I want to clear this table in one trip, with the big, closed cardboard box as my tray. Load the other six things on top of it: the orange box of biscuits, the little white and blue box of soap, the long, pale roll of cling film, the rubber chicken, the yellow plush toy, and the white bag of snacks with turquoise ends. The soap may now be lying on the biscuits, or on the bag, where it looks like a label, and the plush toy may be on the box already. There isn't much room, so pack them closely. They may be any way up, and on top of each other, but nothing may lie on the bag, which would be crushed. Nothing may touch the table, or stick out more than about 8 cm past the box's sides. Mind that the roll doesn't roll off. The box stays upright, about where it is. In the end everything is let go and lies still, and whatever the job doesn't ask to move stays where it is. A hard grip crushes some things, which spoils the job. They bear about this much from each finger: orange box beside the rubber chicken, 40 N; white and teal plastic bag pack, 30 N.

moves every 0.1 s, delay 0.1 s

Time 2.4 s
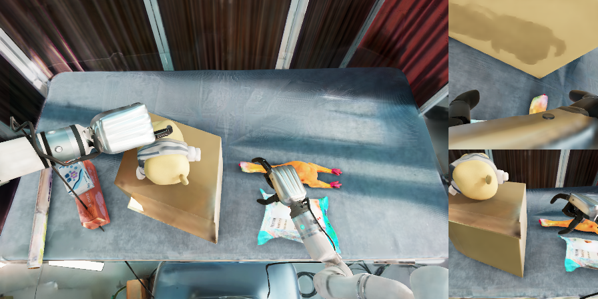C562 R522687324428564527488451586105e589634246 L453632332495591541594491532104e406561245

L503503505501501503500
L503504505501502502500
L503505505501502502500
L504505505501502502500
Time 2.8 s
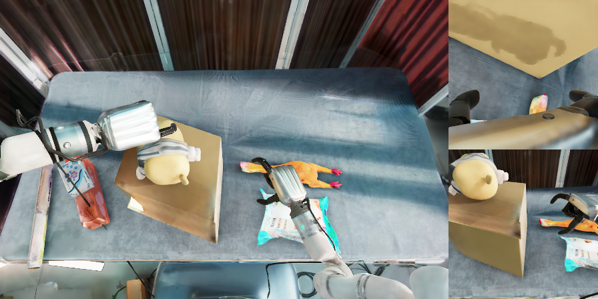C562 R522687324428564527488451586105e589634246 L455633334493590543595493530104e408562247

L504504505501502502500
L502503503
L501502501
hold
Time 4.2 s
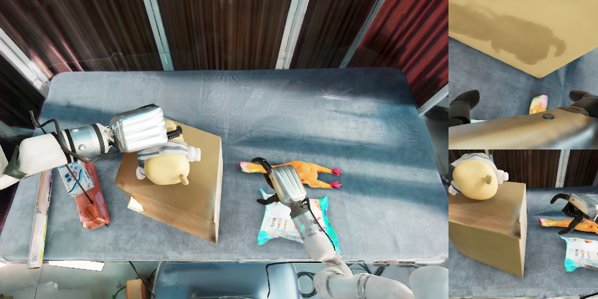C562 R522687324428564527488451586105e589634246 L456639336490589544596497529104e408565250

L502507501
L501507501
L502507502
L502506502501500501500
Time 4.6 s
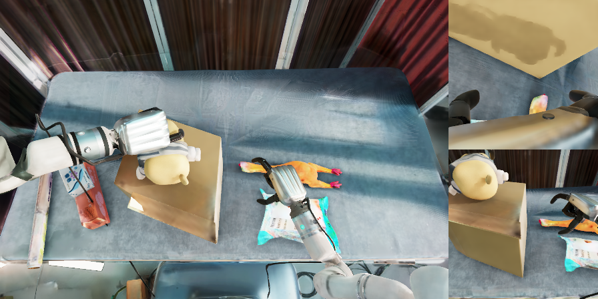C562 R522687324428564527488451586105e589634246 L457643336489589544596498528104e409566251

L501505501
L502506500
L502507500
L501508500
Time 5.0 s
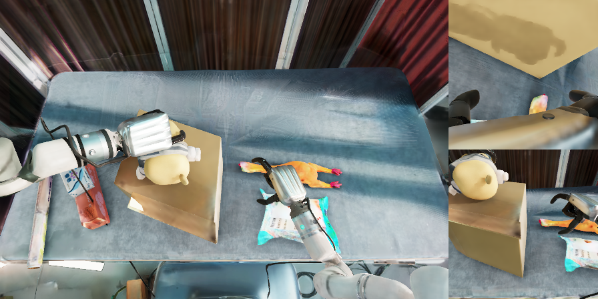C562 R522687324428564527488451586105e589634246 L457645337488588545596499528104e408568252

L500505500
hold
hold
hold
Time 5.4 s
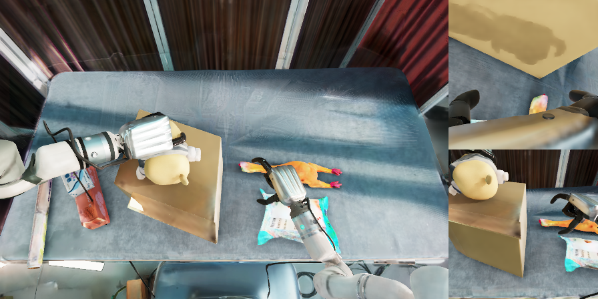C562 R522687324428564527488451586105e589634246 L457646336488588545596498528104e408569253

hold
L501499500500500500460
L501499500500500500460
L501500500500500500460
L501500500500500500460
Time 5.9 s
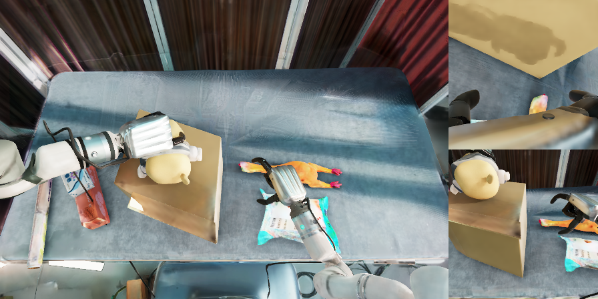C562 R522687324428564527488451586105e589634246 L457646337488588545596498528092e408569253

L501500500500500500460
L500493500
L500486500
L499483500
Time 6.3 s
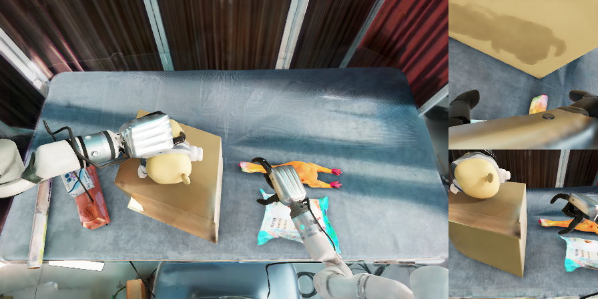C562 R522687324428564527488451586105e589634246 L458644337489589545596498528092e409568252

L499485500
L499492500
L499497500
L498500500
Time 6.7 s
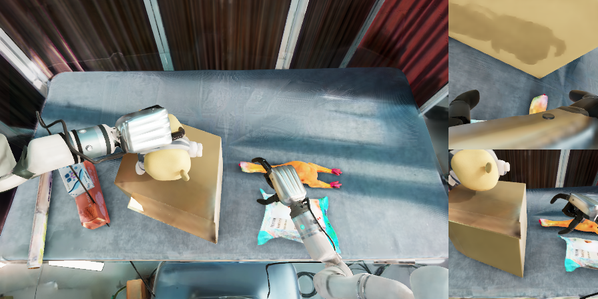C562 R522687324428564527488451586105e589634246 L458640336489589545596498528092e409565250

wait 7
L485499496500498500490
L471499492500496500490
L464499491499494500490
L479499493499496499490
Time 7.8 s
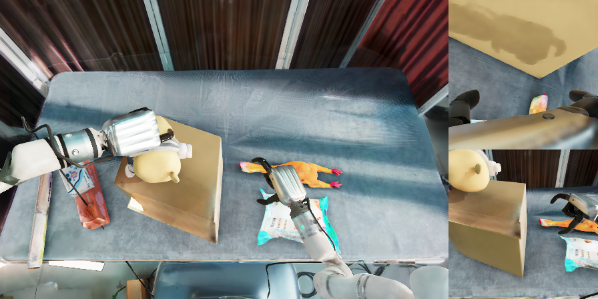C562 R522687324428564527488451586105e589634246 L448640334486589544595499533092e406564247

L479499493500497499490
L473500490500496499490
L467500490500495500490
R503501502499501499500 L478506492500496500490
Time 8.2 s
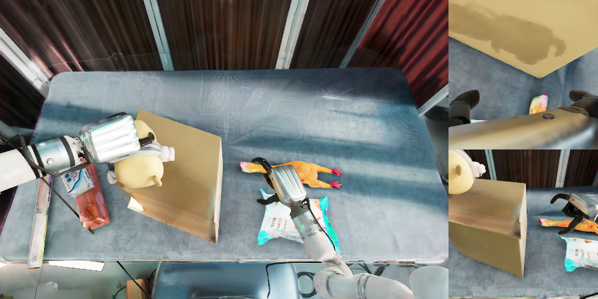C562 R522687324428564527488451586105e590634246 L437640330484589543593498538092e402563243

R506501503498502497500 L488510495
R513502508495505494500 L496514497
R518503512492507492500 L500515500
R519502513491507492490 L502509501500500499516
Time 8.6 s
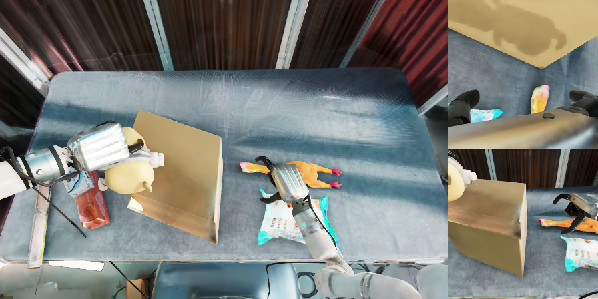C562 R527688327436572527490457590105e592631247 L434645329483589543592498539092e400564242

R518503512491506492490 L501503501500499500516
R514502509493505494500 L501490501500500500514
R509501506495503496500 L501484500500500500505
R506501504497502498500 L500482502
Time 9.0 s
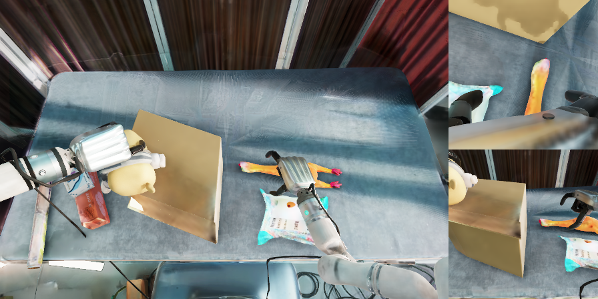C562 R533689330445580523493468594097e594625249 L434642329483589543592498540098e400564242

R505501504498502498500 L500488500
R504501503498502498500 L500490500
R502500502498501498500 L500493500
R502500501 L500493500
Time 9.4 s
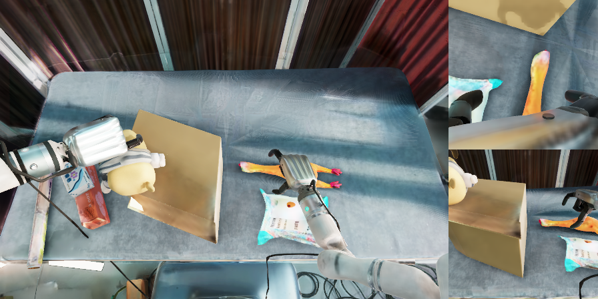C562 R535690332448583522494471595097e594623251 L434638329483589543592498540098e401561240

R501499501 L499494500
R502500502499501499500 L500493500
R502500502 L499493500
L500495500
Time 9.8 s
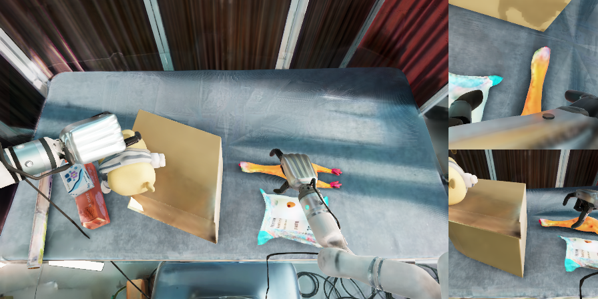C562 R535690332449583522495472596097e594622251 L434635329483589543592498540098e402559239

hold
hold
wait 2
R505502503497502496500 L493491502
R511504507495504493500 L488481503500498500500
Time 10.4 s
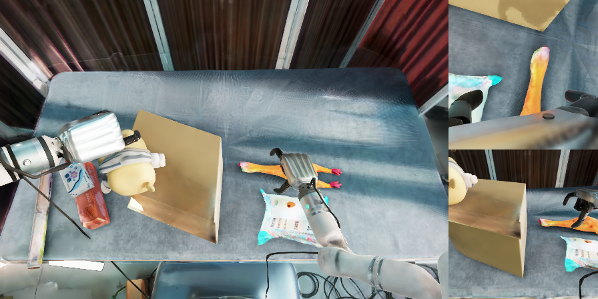C562 R536690332452585521495474596097e593621253 L433634329483589542592498540098e402559239

R516504510493507490500 L480485506502497501487
R519506511492508487500 L476496506502497501487
R518504511491508488500 L472506505501496501495
R518504511491508487500 L474509505500496501500
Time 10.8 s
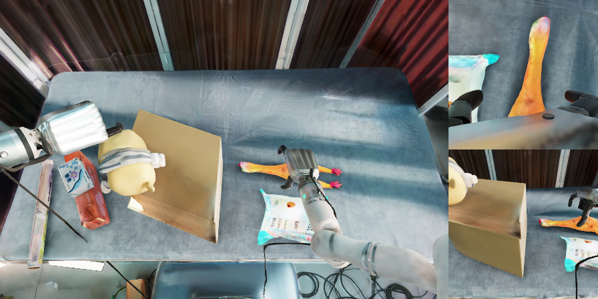C562 R543693336470594514500485599097e588614259 L424630332480587544590498544090e401559238

R518503510491508487500 L475511505500496500500
R517503507490507487500 L475512505501496501500
R516504506490506487500 L476514504501496501500
R514506505490506489500 L476514504501496501500
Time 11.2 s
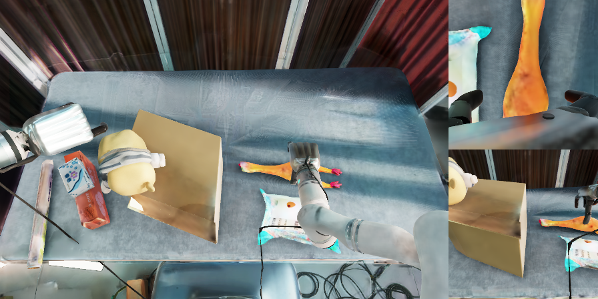C562 R551694340491600502508498600097e579608266 L413635334476587544587499549090e398564239

R508517502492504493500 L476520503500497502500
R503526500495502497500 L476525502500497503500
R502531498496501498500 L476528501500496503500
R501519499498501498500 L485518501500497501500
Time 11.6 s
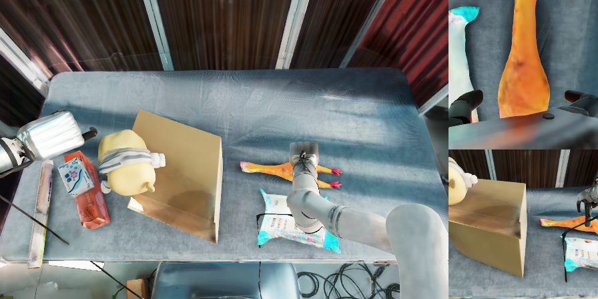C562 R554702341499600494513506599097e572609268 L403644335470585543585502553090e396569241

R500510499 L492511500
R500506500 L495509500500499501500
R501505500500500500460 L492521498499498502500
R500503499499500500460 L489531496498498503500
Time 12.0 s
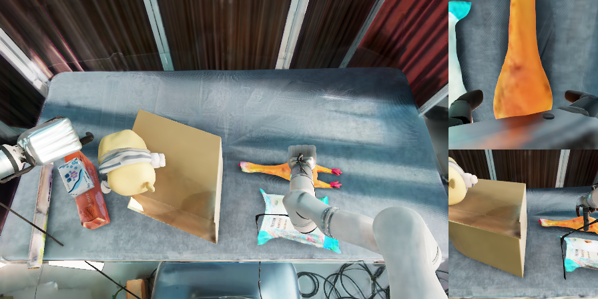C562 R554705341499600493513507599070e570612268 L400649335468585542583504555090e394573242

R501501500500500500460 L492522497
R500501500500500500460 L494516498499498501500
R501501500500500500460 L494518498
R501491499500500500460 L496517497499499501500
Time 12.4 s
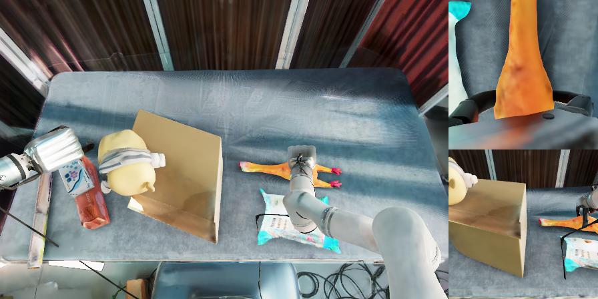C562 R554706341499600493513507599058e570612268 L396658333464584540582508557090e393577243

R501483499 L497509499
R502479502 L498506500
R501483502 L499506499
R500487502 L500504500
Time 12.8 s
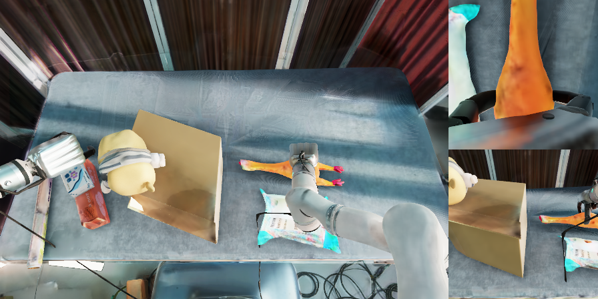C562 R554699340499600493513507599058e572608269 L395662332463584539582509557090e392579243

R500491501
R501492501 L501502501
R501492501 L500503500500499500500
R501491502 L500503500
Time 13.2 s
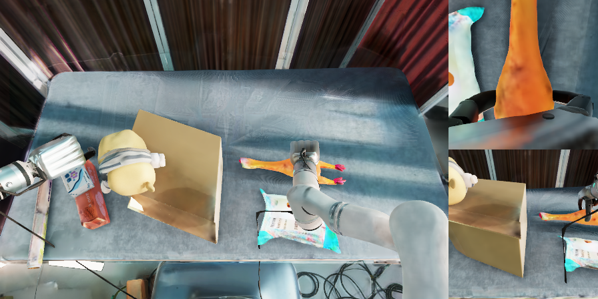C562 R554696340499600493513507599058e573605269 L395663332463584539581509557090e392580243

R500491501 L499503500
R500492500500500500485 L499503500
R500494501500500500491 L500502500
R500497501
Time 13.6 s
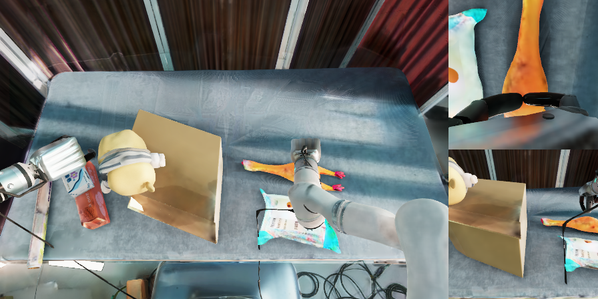C562 R554693341499600493513507599000e573603269 L394664332463584539581509558090e392580243

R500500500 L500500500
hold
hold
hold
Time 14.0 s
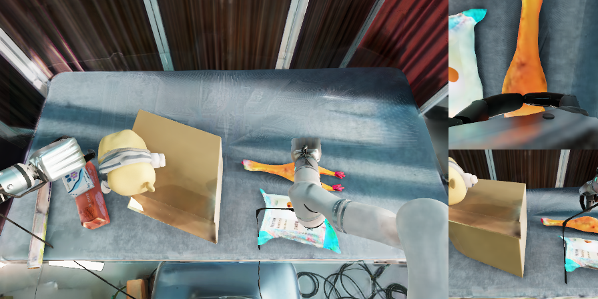C562 R554693341499600493513507599000e573603269 L394664332463584539581509558090e392581243

hold
R502502500500502500540
R505503499501503500540
R505504499501504500540
R506504499501504499540
R506504499501504500540
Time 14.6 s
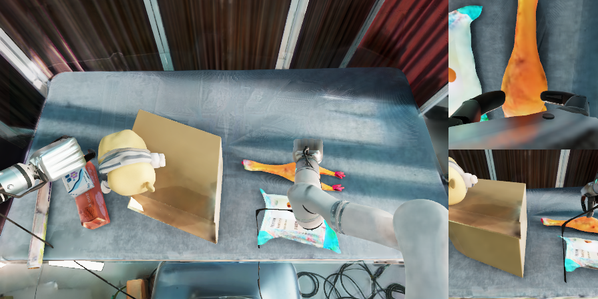C562 R556695340499600494518506598058e573604269 L394664332463584539581509558090e392581243

R506504500501503500533
R505505500501502499519
R503507499501502499508
R502508499
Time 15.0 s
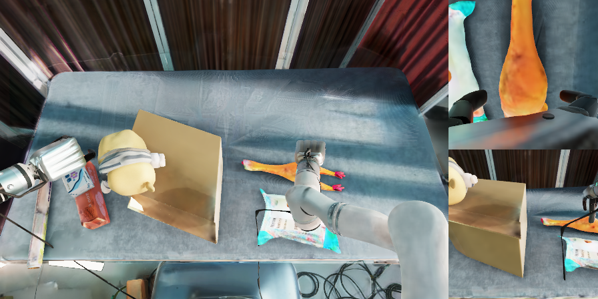C562 R557697340499600496521504598088e572606269 L394664332463584539581509558090e392581243

R503508500
R503507500500501500500
R502507499500502500500
R501508500
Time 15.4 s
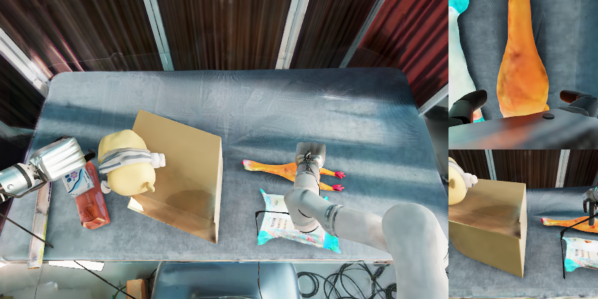C562 R558699340499600496523504597088e571609269 L394664332463584539581509558090e392581243

R502508500
R502507500501501500500
R501507500
R501508499
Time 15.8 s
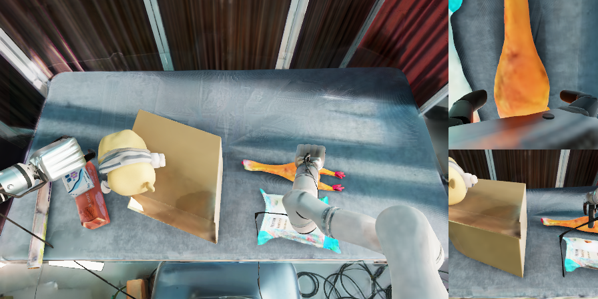C562 R559702340499600497524503597088e570612268 L394664332463584539581509558090e392581243

R501508499
R500508500
R500508500
R500508500
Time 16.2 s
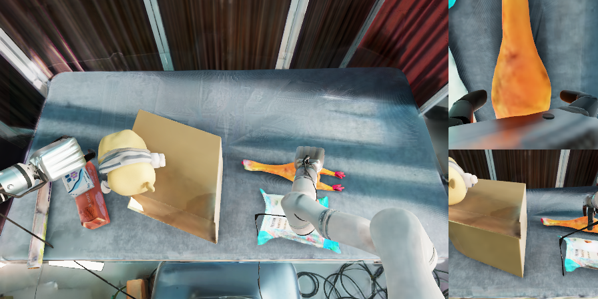C562 R559705340499600497525503597088e569614268 L394664332463584539581509558090e392581243

R500508500
R500505500
R500502499
hold
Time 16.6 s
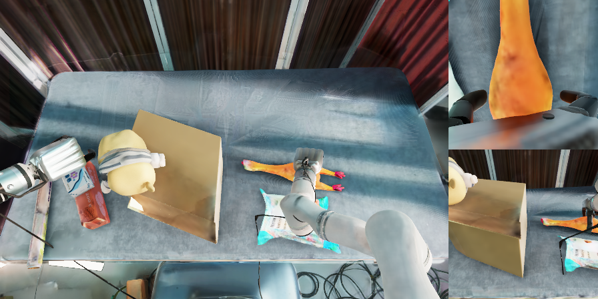C562 R559707340499600497525503597088e569616268 L394664332463584539581509558090e392581243

hold
hold
R500500500500500500460
R500500500500500500460
R500500500500500500460
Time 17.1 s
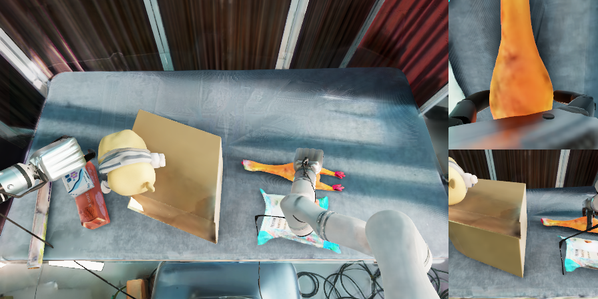C562 R559707340499600497524503597064e569616268 L394664332463584539581509558090e392581243

R500500500500500500460
R500500500500500500460
R500500500500500500460
hold
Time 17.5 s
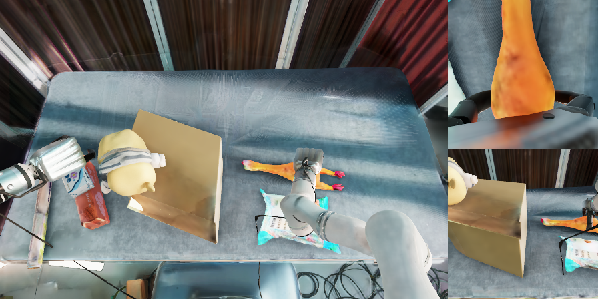C562 R559707340499600497524503597064e569615268 L394664332463584539581509558090e392581243

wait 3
R500491500
R500483500
R501469502
R501461502
R501474504
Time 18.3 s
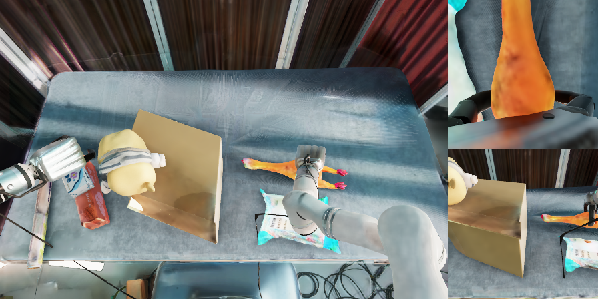C562 R559697339499600496524504597064e571609268 L394664332463584539581509558090e392581243

R500491503
hold
hold
hold
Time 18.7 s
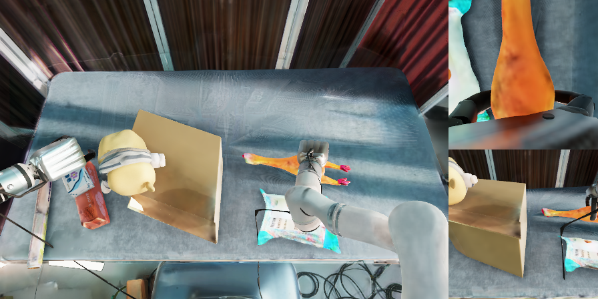C562 R559695340499600497525503597064e573604269 L394664332463584539581509558090e392581243

R497485497
R496471493
R499472496
R497474492
R493471487501501500490
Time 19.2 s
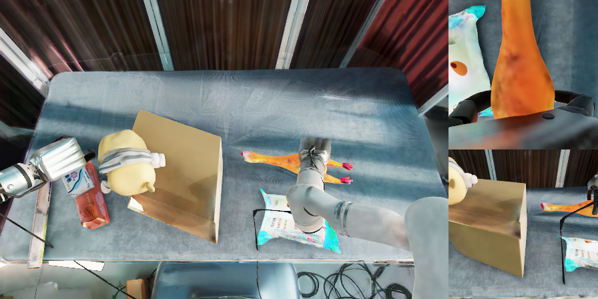C562 R557685336499600497524504597064e574598269 L394664332463584539581509558090e392581243

R492467487
R496477491
R494478490502500500490
R491473485
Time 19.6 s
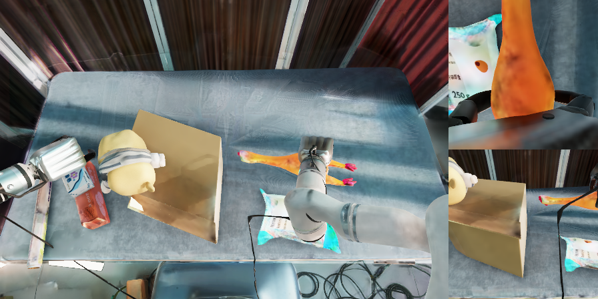C562 R554675331499600498525502597064e575590268 L394664332463584539581509558090e392581243

R489469484
R493477490
R491479489501499499490
R488476484
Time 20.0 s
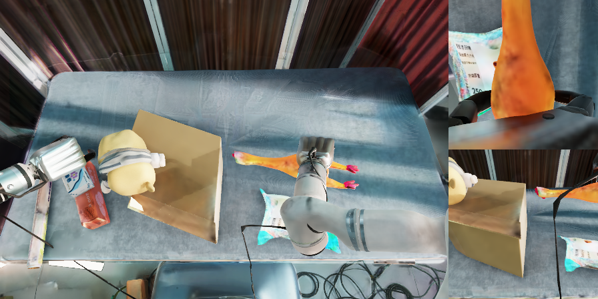C562 R550665325500600499524501597064e574583267 L394664332463584539581509558090e392581243

R484472483500498499490
R490480489
R487482489500499500490
R483480483500498499490
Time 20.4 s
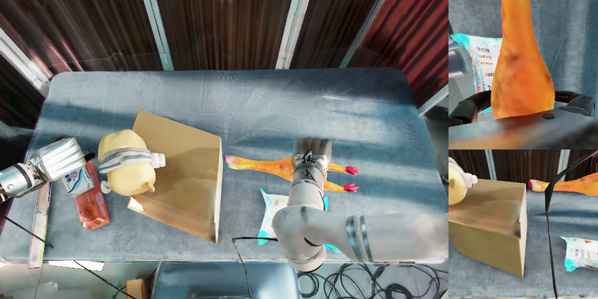C562 R545656319501600498522502598064e571577266 L394664332463584539581509558090e392581243

R485484488
R483488488499498500490
R477488483498497499490
R471487481499495500490
